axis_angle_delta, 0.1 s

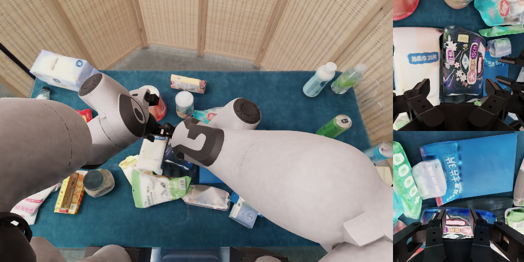R 402 -18 83, 3 26 -96, -99 12 0, 36. L 413 117 115, -3 -40 -92, -6 -91 40, 85. Camera 147 2 851, 38 1 -93, 6 -100 2

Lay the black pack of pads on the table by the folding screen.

right position: 0.0 0.0 0.0; rotation: 0.88 -0.43 -0.18 0.1; gripper: 3.6
left position: -0.4 -2.1 0.0; rotation: -0.80 0.08 -0.60 3.3; gripper: 8.5
